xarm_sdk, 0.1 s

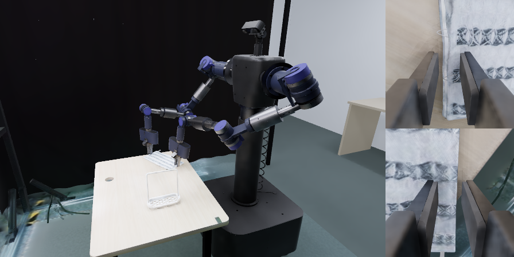R 517 -394 23, 1 0 -100, 55 -84 0, 18. L 380 -159 21, 8 -14 -99, 48 -86 16, 16. Camera 746 1147 763, -32 -88 -34, -94 34 0
right.set_servo_cartesian([517.0, -393.7, 22.9, 179.9, -0.5, 33.2])
right.set_gripper_position(165)
left.set_servo_cartesian([380.3, -158.9, 21.5, 170.6, -0.1, 29.1])
left.set_gripper_position(155)

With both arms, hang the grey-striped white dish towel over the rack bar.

right.set_servo_cartesian([517.3, -393.7, 23.0, 179.9, -0.5, 33.2])
right.set_gripper_position(0)
left.set_servo_cartesian([380.3, -159.0, 20.6, 170.5, -0.3, 29.0])
left.set_gripper_position(0)
